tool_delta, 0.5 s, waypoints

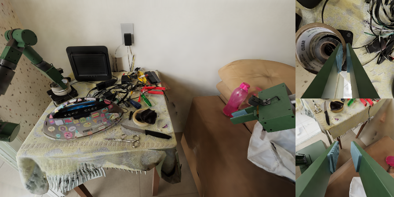R 310 365 337, -55 77 33, 51 0 86, 24. L -451 429 622, 18 95 24, 80 1 -61, 8. Base. Head 0 40. Camera 509, 0 64 77, 100 0 0

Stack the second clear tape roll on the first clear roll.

R500500500500500500499 L500500503500500500521 B500500500 E500500
